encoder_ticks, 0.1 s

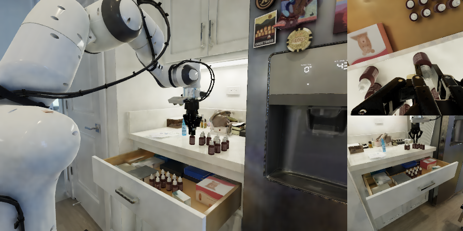R joints 0 27 -13 -89 5 116 26, 673 -135 89, 0 -2 -100, 66 75 -1, 19. Camera -183 -369 278, 93 36 -12, 36 -93 0
2047,2354,1898,1034,2104,3368,2341,19

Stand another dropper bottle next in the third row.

2107,2191,1918,730,2062,3529,2338,0
